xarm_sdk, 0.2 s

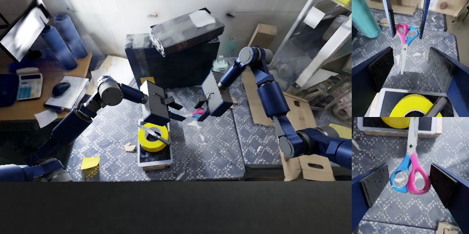R 526 -104 169, -5 36 -93, 99 14 0, 59. L 501 -17 206, 13 -72 -68, -98 -18 1, 49. Base. Head 0 57. Camera 120 2 776, 54 0 -84, 0 -100 0
right.set_servo_cartesian([525.9, -103.6, 168.7, -179.8, -21.5, 98.1])
right.set_gripper_position(580)
left.set_servo_cartesian([500.8, -17.3, 206.1, 179.0, -47.1, -78.6])
left.set_gripper_position(486)
base.move(0.0, 0.0, 0.0)
head.move(0.0, 57.1)

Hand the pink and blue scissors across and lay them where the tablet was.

right.set_servo_cartesian([524.3, -100.3, 173.6, -179.9, -21.9, 100.6])
right.set_gripper_position(519)
left.set_servo_cartesian([500.9, -17.3, 206.1, 179.0, -47.1, -78.6])
left.set_gripper_position(489)
head.move(0.0, 57.0)
